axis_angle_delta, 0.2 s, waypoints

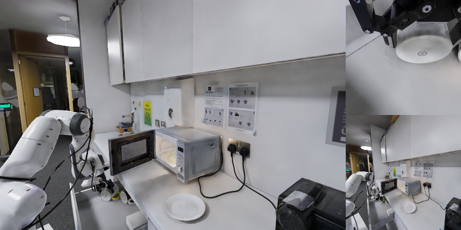R 498 290 -161, 24 -22 -95, 39 -87 30, 88. Camera -57 -754 548, 77 62 -14, 63 -78 -1

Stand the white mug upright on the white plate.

position: 0.3 0.0 -0.1; rotation: -0.15 -0.82 -0.56 1.9
